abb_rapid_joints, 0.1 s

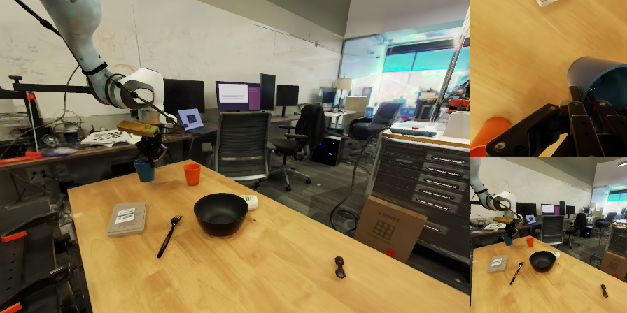R joints 16 29 10 -120 3 148 -12, 510 273 130, -7 10 -99, -57 81 12, 4. Camera 281 -483 407, 63 71 -32, 75 -66 1
MoveAbsJ [15.9,29.2,10.2,-119.7,2.7,147.7,-12.4], vmax, fine, tool0;
g_MoveTo 3.6;

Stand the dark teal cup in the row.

MoveAbsJ [10.7,33.4,9.1,-113.6,4.6,145.0,-15.7], vmax, fine, tool0;
g_MoveTo 0.4;
